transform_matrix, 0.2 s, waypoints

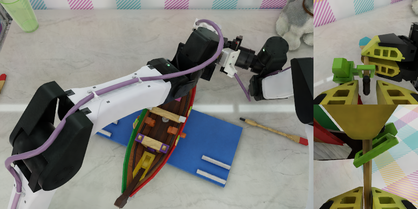R 526 -120 97, 39 92 5, 49 -25 84, 6. L 469 -96 135, 78 -29 -55, -39 -92 -6, 19. Camera 12 2 714, 46 3 -89, 1 -100 -2
right matrix: -0.782 0.487 0.389 0.526 0.301 -0.251 0.920 -0.120 0.545 0.837 0.049 0.097; gripper: 0.006
left matrix: 0.488 -0.390 0.781 0.469 -0.264 -0.919 -0.294 -0.096 0.832 -0.063 -0.552 0.135; gripper: 0.019

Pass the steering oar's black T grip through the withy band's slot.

right gripper: 0.000
left matrix: 0.486 -0.390 0.782 0.469 -0.262 -0.919 -0.295 -0.096 0.834 -0.061 -0.549 0.135; gripper: 0.016
